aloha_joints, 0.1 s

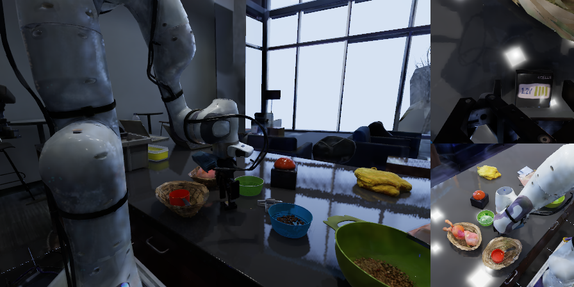R joints -24 -4 23 -158 2 155 25, 392 -16 23, 0 -1 -100, 48 88 -1, 72. Camera -133 -422 370, 74 64 -21, 65 -76 -2
[-0.426, -0.067, 0.400, -2.753, 0.036, 2.710, 0.434, 0.82]

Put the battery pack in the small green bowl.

[-0.436, -0.014, 0.398, -2.726, 0.017, 2.735, 0.439, 0.77]
